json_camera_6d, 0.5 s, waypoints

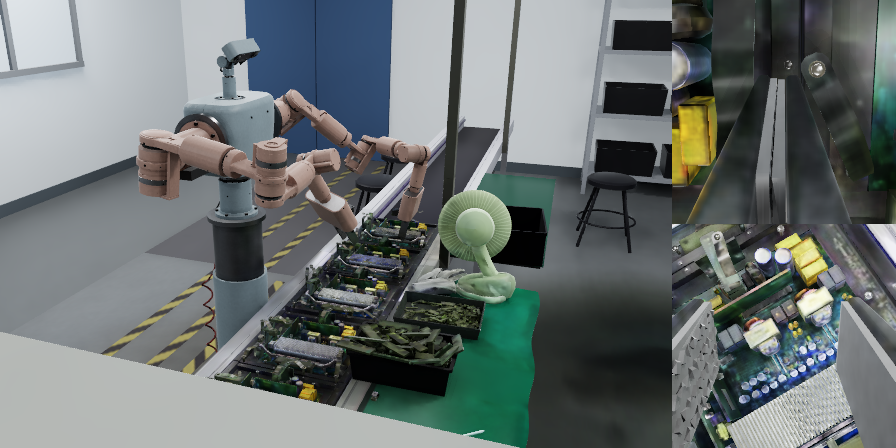R 40 40 1906, 38 61 69, 65 35 -67, 39. L 244 43 2354, -19 89 40, 34 -33 88, 0. Camera 893, 0 -94 -34
{"right": {"position": [0.040, 0.040, 1.906], "rotation": [0.658, -0.707, 0.260, 0.647, 0.354, -0.675], "gripper": 0.039}, "left": {"position": [0.244, 0.043, 2.354], "rotation": [-0.921, -0.308, 0.239, 0.338, -0.326, 0.883], "gripper": 0.000}}

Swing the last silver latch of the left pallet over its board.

{"right": {"position": [0.040, 0.040, 1.906], "rotation": [0.658, -0.707, 0.259, 0.647, 0.355, -0.675], "gripper": 0.040}, "left": {"position": [0.234, 0.051, 2.332], "rotation": [-0.918, -0.310, 0.247, 0.346, -0.324, 0.880], "gripper": 0.000}}
